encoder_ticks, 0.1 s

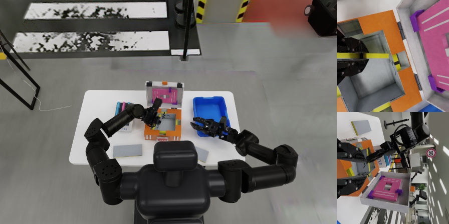R joints -41 -76 82 -104 -62 -29 22, 420 -165 224, 50 84 -20, 85 -52 -6, 31. L joints -61 31 -70 -85 110 58 51, 490 65 90, 31 -15 -94, -42 -91 1, 13. Camera -129 30 1339, 49 -3 -87, -3 -100 2
1582,1179,2982,859,1345,1715,2302,31,1349,2406,1254,1079,3298,2711,2629,13

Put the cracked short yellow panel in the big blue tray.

1582,1179,2982,859,1345,1715,2302,31,1315,2397,1236,1089,3253,2764,2555,0
